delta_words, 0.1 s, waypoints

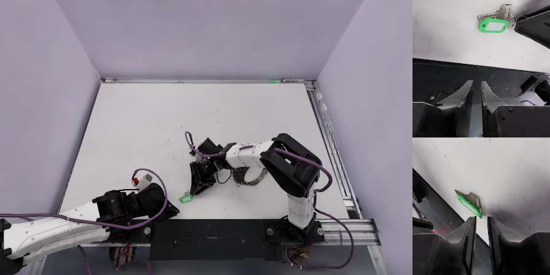R -44 832 259, -62 74 -24, 70 67 24, 13. L -111 790 173, 44 85 30, 66 -53 53, 13. Camera 854, 0 86 52, 100 0 0

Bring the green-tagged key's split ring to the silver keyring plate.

R left 7 down 4 near 3 tipaway 0 close 1 L left 1 tipaway 0 close 1
